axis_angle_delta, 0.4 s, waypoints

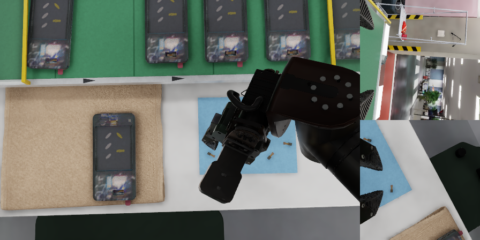R 371 -270 63, -20 11 -97, 47 88 0, 36. L 497 362 165, 100 9 -4, 9 -99 8, 95. Camera 341 -201 840, 12 2 -99, -2 -100 -3

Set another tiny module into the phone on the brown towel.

right position: -1.0 -9.7 -2.6; rotation: -0.14 -0.21 -0.97 12.3; gripper: 2.7
left gripper: 9.5
